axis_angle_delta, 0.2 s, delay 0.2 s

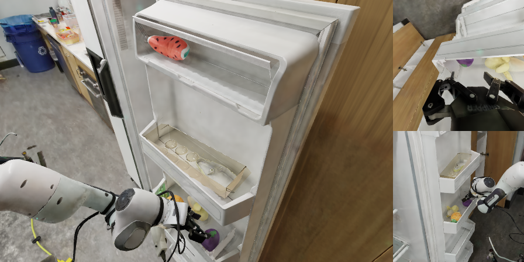R 696 -114 102, 58 -33 -75, 28 94 -19, 86. Camera 438 -421 915, 47 60 -65, 77 -64 -3

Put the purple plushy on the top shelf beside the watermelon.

position: 0.6 1.0 -1.2; rotation: -0.46 0.61 0.65 2.9; gripper: 8.6
